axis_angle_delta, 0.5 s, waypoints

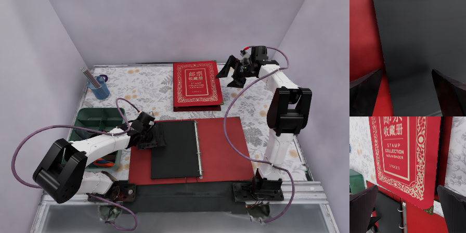R 511 -210 141, 51 58 -64, 0 -74 -67, 91. L 209 126 33, 35 -30 -89, 2 -94 33, 80. Camera -128 21 852, 52 2 -86, 0 -100 -2

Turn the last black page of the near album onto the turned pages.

right position: 0.6 0.2 -5.3; rotation: -0.35 -0.88 -0.32 0.5; gripper: 9.3
left position: 3.7 -3.1 1.1; rotation: -0.31 -0.81 0.49 3.3; gripper: 8.0
